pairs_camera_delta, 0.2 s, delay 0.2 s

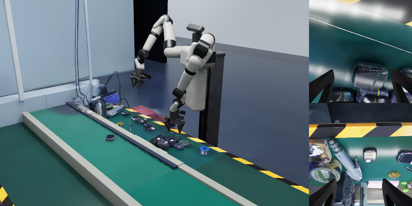R -136 -120 2254, -24 96 14, 64 27 -72, 56. L 120 167 1853, 2 94 35, 84 17 -51, 72. Camera 842, 0 -94 -34

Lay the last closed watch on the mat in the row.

R: position x=+0 y=+0 z=+0 grip=+1 | L: position x=+24 y=+16 z=-43 rotation rx=-0.2 ry=+6.9 rz=+4.0 grip=+1
